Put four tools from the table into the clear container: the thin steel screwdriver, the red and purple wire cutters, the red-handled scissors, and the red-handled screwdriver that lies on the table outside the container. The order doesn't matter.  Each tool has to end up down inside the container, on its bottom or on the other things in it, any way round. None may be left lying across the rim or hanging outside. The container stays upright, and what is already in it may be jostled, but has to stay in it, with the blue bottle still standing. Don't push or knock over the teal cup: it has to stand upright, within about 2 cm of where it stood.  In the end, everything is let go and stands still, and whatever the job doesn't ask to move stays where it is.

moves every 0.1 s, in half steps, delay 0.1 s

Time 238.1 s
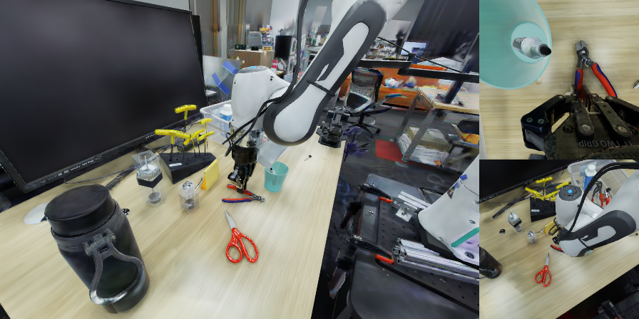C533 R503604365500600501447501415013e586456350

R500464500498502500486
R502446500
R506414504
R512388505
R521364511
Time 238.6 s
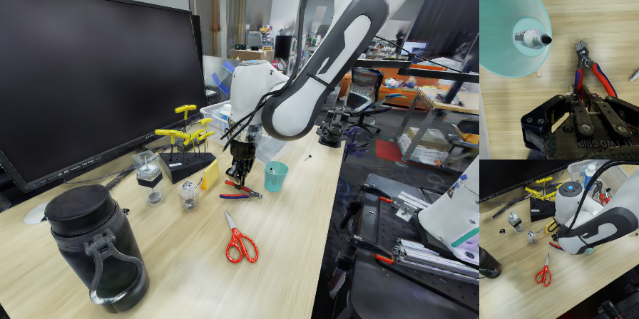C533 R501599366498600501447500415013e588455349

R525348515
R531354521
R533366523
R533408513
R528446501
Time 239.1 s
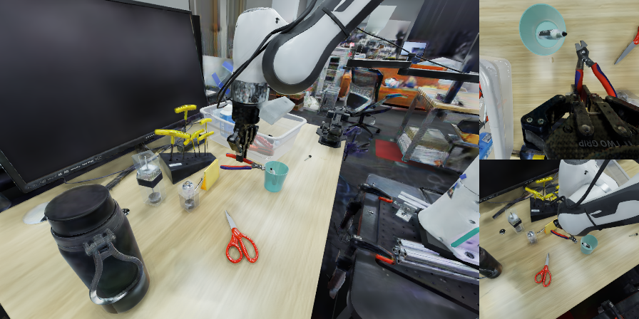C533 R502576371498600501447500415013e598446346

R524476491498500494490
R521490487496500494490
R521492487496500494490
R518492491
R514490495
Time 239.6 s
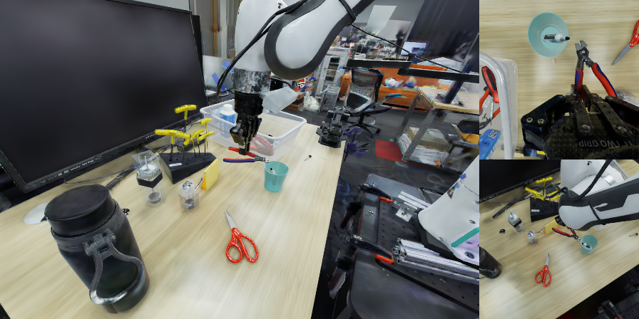C533 R504573371500600500447500415013e601444344

R510490498
R506492498
R504496498
hold
hold
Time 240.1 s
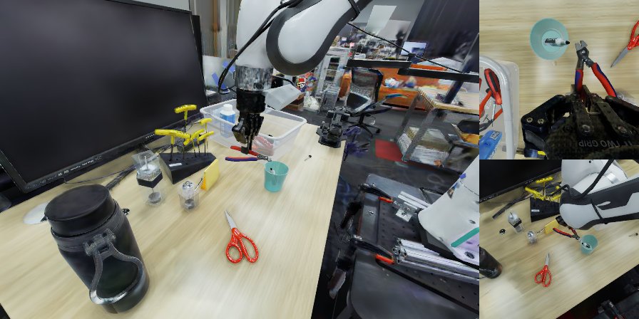C533 R505571371500600500447500415013e603443344

hold
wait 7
R498494510
R499488516500504500490
R500468540500506500490
R501450560500510500490
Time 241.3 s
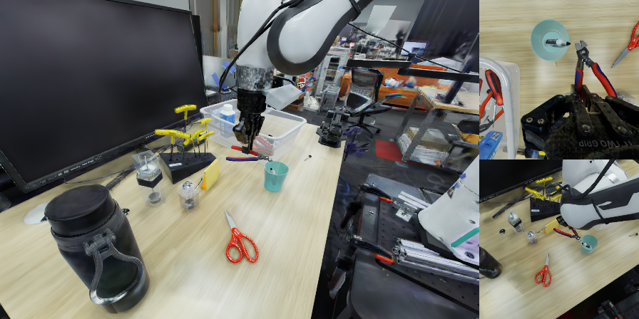C533 R505571372500600500446500416013e603443344

R504428588500516500490
R505414608500518500490
R507422610500518498490
R505438606500518498490
R504454596500518498490
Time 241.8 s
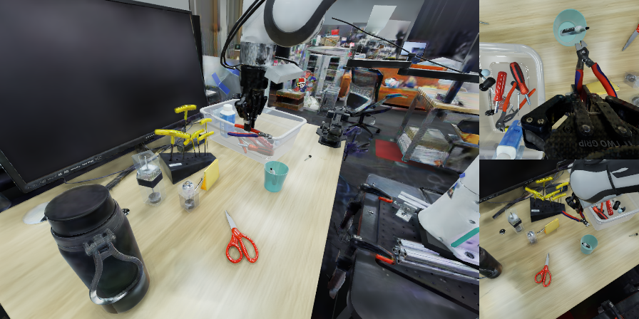C533 R507559388499600500438500422013e607442346

R499474564500512498490
R497486566498512498490
R495494574498512496490
R496496590498516496490
R493502576498512496490
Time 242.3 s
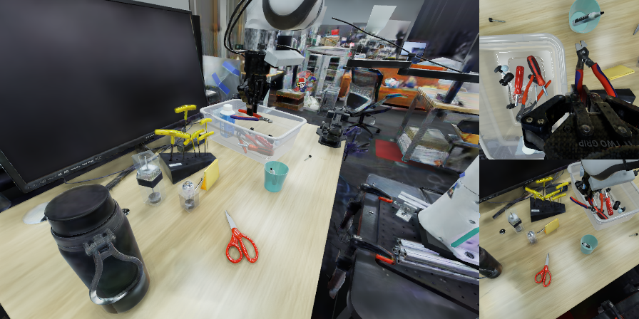C533 R509553402499600501431500428013e607442348

R494508580498512496490
R492514582498512498490
R492516594498514498490
R491514576498512498490
R492518580498512496490
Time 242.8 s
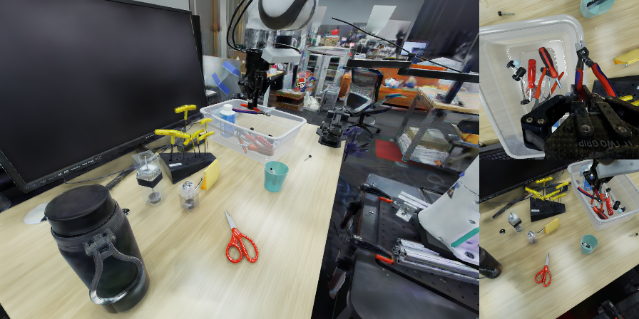C533 R510553416499600501425500434013e605445353

R492522582498512496490
R492526594498512496490
R491524574498510496490
R491538574498508498490
R489550573498508498490
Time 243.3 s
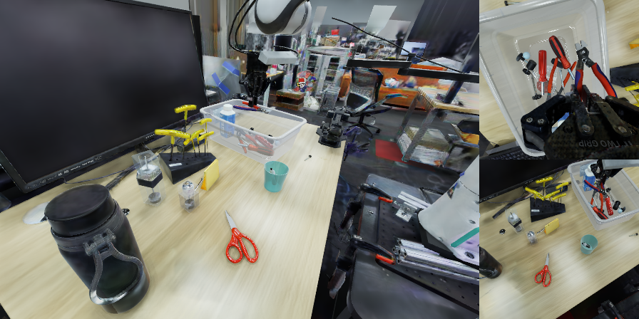C533 R511556430499600501420500440013e601449360

R490562581498506498490
R489552567
R487564559
R484576553
R484590551
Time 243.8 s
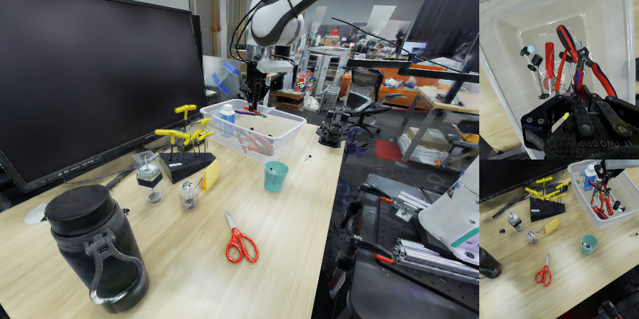C533 R512564440500600499418500442013e597455367

R482574543
R484580541
R484582539
R484584537
R485572533
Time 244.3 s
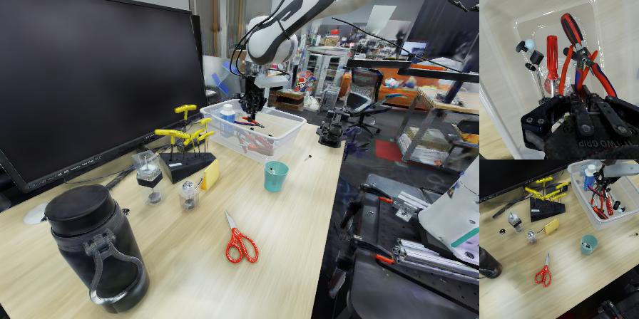C533 R512577444501600499418500442013e593462372

R485566531
R485558529
R485552527
R485546527
R487538525
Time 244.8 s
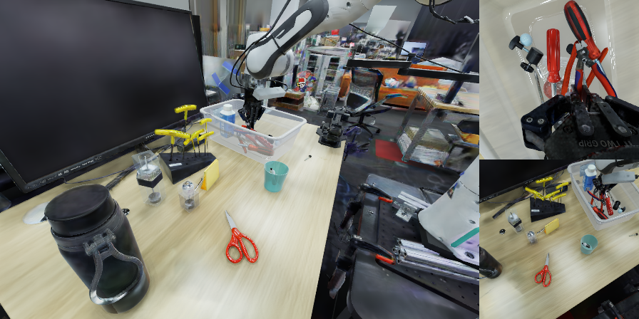C533 R512587446501600499418500442013e591467375

R487534523
R487532521
R487532519
R489534519
R489534519
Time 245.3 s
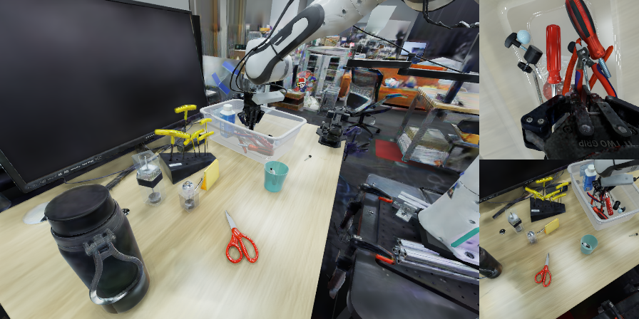C533 R512591447500600499418500443013e590469376

R489530517
R489524517
R489518517
R489514517504500500517
R489514517504500500517
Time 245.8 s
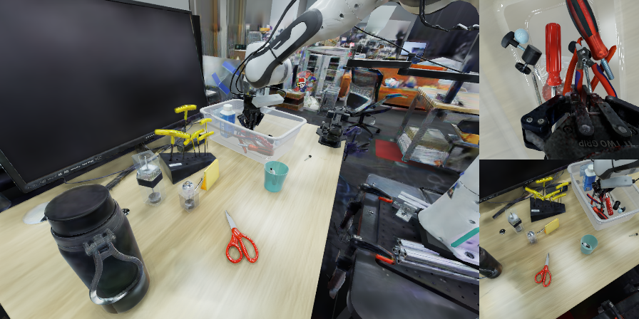C533 R512594447500600499418500443013e589471377

R491514514504500500517
R492512510502500500508
R496508504
R498504500
hold
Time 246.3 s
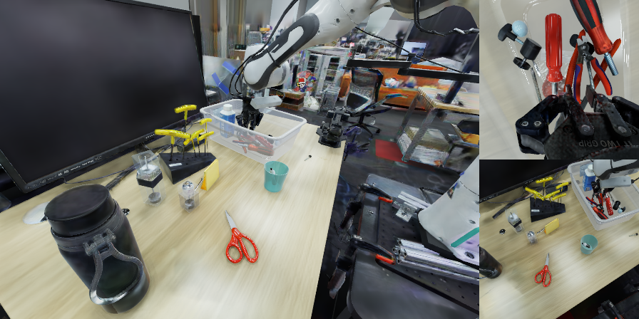C533 R511596449500600500418500443030e588473378

R500496498
R502496498
R504496498
R504498498
R504498498
R504498498
R504498498
R504498498
R502498496
R502498496
R502498496
R502498496
R502498496
R502498496
R502498496
R502498496
R502498496
R502488494
R502480490
R501454480
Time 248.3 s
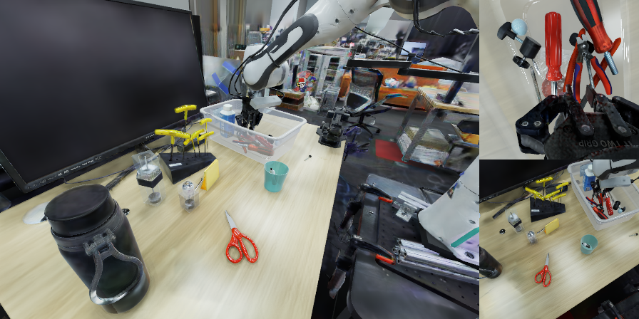C533 R510595450500600500418500442030e588473377

R501432468
R500400454
R501376442498504498500
R503364428498506498500
R504362420498506498500
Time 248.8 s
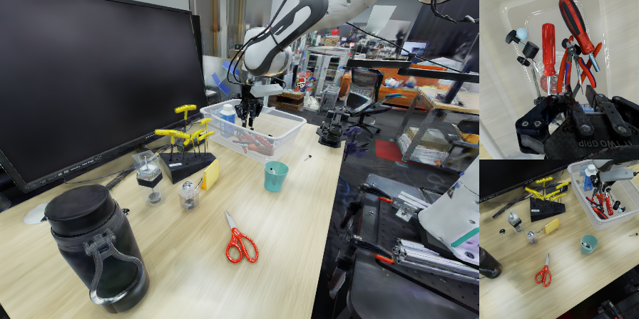C533 R508581445499600501419500442030e591465372

R505380400498506498500
R505398384498508496500
R505434380498508496500
R505462384500506496500
R505482392500506498500
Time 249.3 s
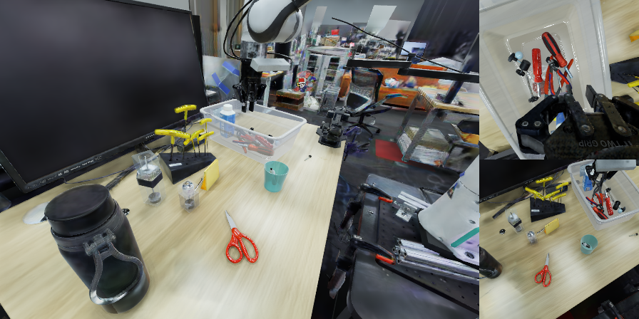C533 R506560427499600500417499444030e598452361

R505498398500506498500
R502504404502506500500
R498508406504506500500
R497506436504506502500
R495504436504506502506
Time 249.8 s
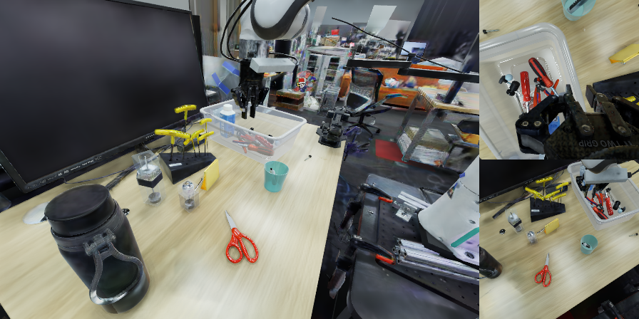C533 R506560407501600498416500445030e601446353

R493504436504506502506
R491506424504506502500
R488506412504504502500
R488506406506504504500
R488506406506504504500
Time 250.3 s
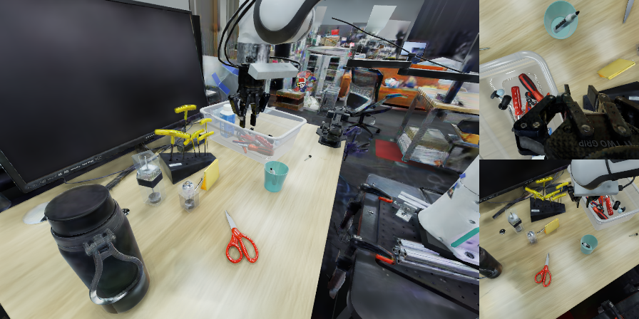C533 R505561392502600498415500447036e603444348

R490508408506506504500
R490508412506506502500
R490508414506506502500
R488514416506504502504
R486520417506504504500
